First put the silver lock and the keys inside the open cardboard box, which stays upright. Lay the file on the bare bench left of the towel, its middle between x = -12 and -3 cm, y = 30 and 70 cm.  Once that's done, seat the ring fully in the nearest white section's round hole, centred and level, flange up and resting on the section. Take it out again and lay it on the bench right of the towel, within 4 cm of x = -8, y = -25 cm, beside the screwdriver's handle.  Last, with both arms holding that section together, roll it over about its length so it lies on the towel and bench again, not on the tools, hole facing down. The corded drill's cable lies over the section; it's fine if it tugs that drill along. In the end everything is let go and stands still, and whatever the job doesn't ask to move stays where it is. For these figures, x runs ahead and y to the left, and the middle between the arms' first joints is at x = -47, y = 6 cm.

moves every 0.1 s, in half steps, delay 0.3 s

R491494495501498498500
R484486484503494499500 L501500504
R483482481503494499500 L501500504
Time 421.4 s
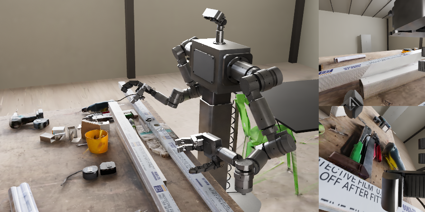C519 R458679796425560473533499406124e552681821 L529678594412537469457468585129e614670593

R483484481503494497500
R481484481501492496500e505500487
R481484483501492498500e507500487
R483484483503494499500
R486486485
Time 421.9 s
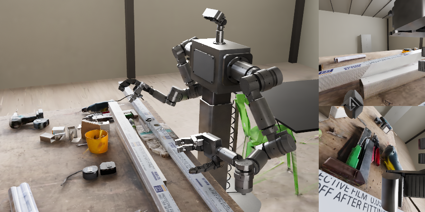C519 R454675794427562472537501407124e550681820 L529678594412537469457468585129e615670593

R486486485501494498500
R484486484501494496500
R481484481503494497500
R481484481503494499500
R483482481503492499500e500500487
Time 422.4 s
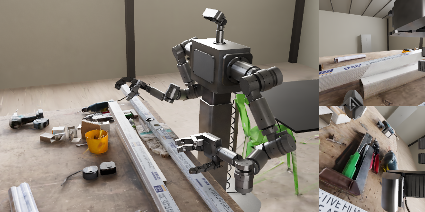C519 R449672791430564470541502409123e549681818 L529678594412537469457468585129e615670593

R483482481503492497500e501500485
R483484481501494496500
R486488485
R484486484503494499500
R483484481503492497500
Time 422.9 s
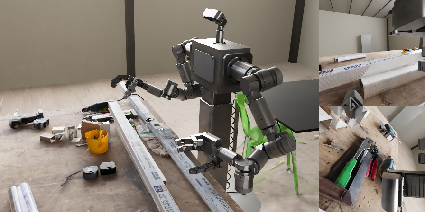C519 R444667787433567469546505411123e546681817 L529678594412537469457468585129e615670593

R483484481503494499500
R483484481503494499500
R481484481503494497500
R481482483501494498500
R483482483501492498500
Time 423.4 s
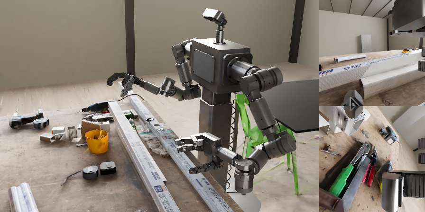C519 R440664784435568467549505413123e543681815 L529678594412537469457468585129e615670593

R487486483503494499500
R485486482503494499500
R483484481503494497500
R483482481503494497500
R483482481501492498500
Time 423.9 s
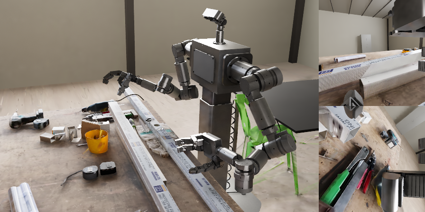C519 R435660781438571466554507416123e537680813 L529678594412537469457468585129e615670593

R483484481501492498500
R483484481503494499500
R481482481503494499500
R484486484503494499500
R486486485503494499500
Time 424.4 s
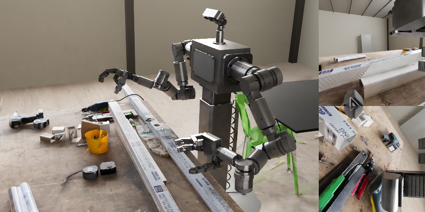C519 R430655777441573465558508419123e532679812 L529678594412537469457468585129e615670593

R485484482503494497500
R483482481501494496500
R481482481501492498500
R481482481503492499500
R483484481503494499500
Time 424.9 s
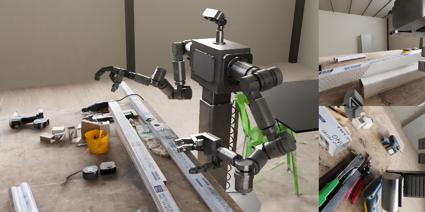C519 R425652774445576465561509422123e527677810 L529678594412537469457468585129e615670593

R483482481503494499500
R487486483503494499500
R485488482503492497500
R484488480503490497500
R482486479503490497500
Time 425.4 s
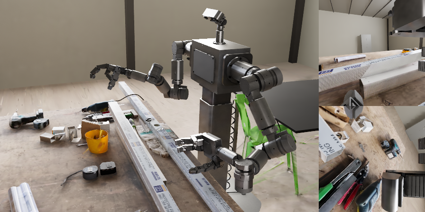C519 R420647771448577464565509425123e521675808 L529678594412537469457468585129e615670593

R482486479505490498500
R482486479505490498500
R482488479506490496500
R485490482503492497500
R484494480505488498500
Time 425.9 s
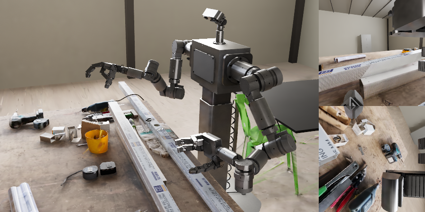C519 R415644767453580463571510430123e514672809 L529678594412537469457468585129e615670593

R483500477508484494500
R481502474509484493500
R483502477508484494500
R486508478508482494500
R488516479509482493500
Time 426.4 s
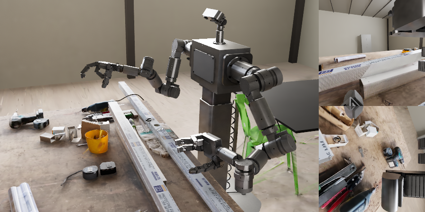C519 R410643763460584464578511438123e507669811 L529678594412537469457468585129e615670593

R488518479511480493500
R493512483508486496500
R496516486506488496500
R497522484509484493500
R495526483511482493500
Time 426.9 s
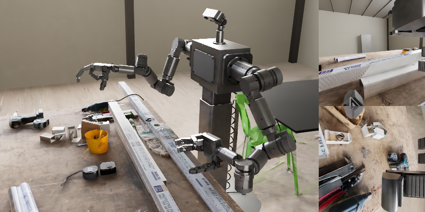C519 R406646759470589466587510451123e500664818 L529678594412537469457468585129e615670593

R497520484508484494500
R500522487506486494500
R500526487508484494500
R500528487508484494500
R498528487508484494500
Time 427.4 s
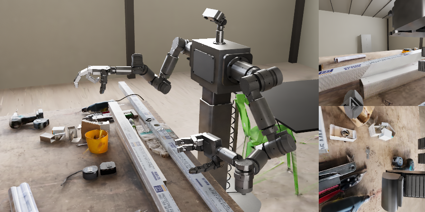C519 R405651756480593469593508463123e496660825 L529678594412537469457468585129e615670593

R501516490506490496500
R501516490506490496500
R500524487508486496500
R502530488508484494500
R502530488508484494500
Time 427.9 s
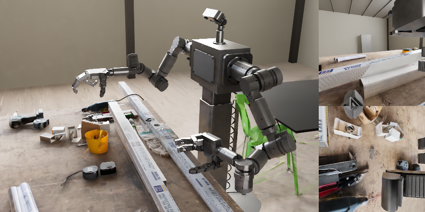C519 R403657755487596474596506474123e493656831 L529678594412537469457468585129e615670593

R501520490506490496500
R503516491506490496500e481472517
R504520489506488496500e478464522
R501522492508488496500
R501520492508488496500
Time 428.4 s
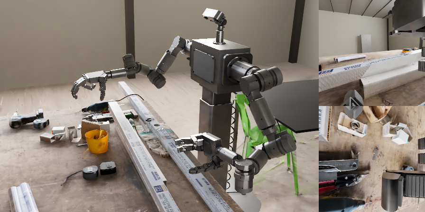C519 R403663753494597479599503485123e489651836 L529678594412537469457468585129e615670593

R501518492506490496500
R503518491503492497500
R503514491503492499500e483468511
R503512492503492497500e478458514
R501510498507494498500
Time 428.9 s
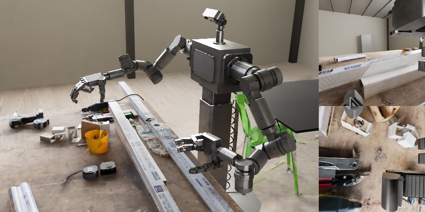C519 R402667752499599483600500494123e485643840 L529678594412537469457468585129e615670593

R505512493503494497500
R505512491503494499500
R503512492503494499500e485468505
R503512492503494499500e483462505
R501508498504494499500
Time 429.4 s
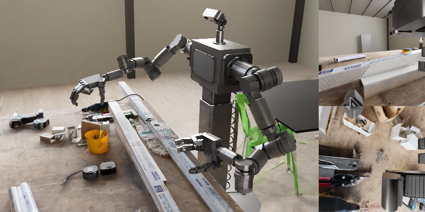C519 R402669751502599486600498498123e482637842 L529678594412537469457468585129e615670593

R504508495
R504510495503496499500
R504510495
R505508493503496499500e492482499
R505508493e490478499
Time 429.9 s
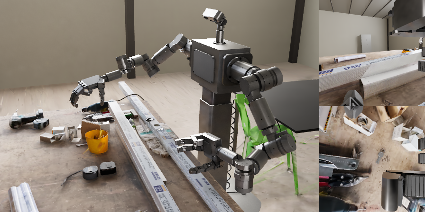C519 R402671751504599488600497502123e479632843 L529678594412537469457468585129e615670593

R501506496503496499500
R504508495
R506508494503496499500
R506510494
R505510493501494498500
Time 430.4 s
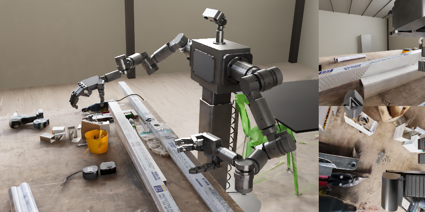C519 R401672750505599489600496504123e478628843 L529678594412537469457468585129e615670593

R504510495503494499500
R505508493
R506506496
R506504496
R506504496
